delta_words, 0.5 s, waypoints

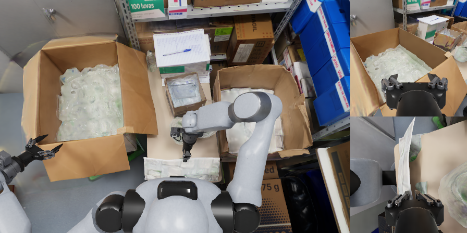R 29 1227 173, -11 89 -44, 1 45 89, 16. L -570 1027 244, 41 60 69, 87 -4 -49, 90. Camera 1307, -2 95 33, 100 2 0

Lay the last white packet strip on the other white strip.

R right 1 down 26 away 22 tipaway 3 open 3
